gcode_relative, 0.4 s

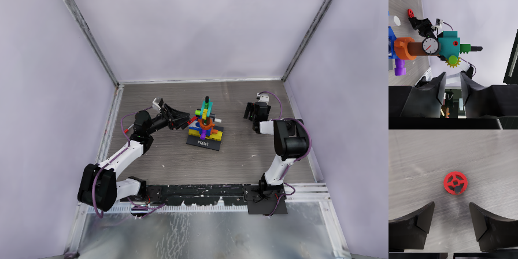R 448 -324 36, 83 -21 -52, -24 -97 1, 75. L 280 63 278, 51 -86 0, 0 0 100, 32. Camera -164 11 956, 49 2 -87, -1 -100 -3

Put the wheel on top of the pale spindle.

T1 G91 G1 X0.7 Y0.1 Z-0.6 A-0.2 B-0.3 C-0.3 S75.2
T2 G91 G1 X0.0 Y0.0 Z0.0 A-0.1 B0.2 C0.0 S32.6
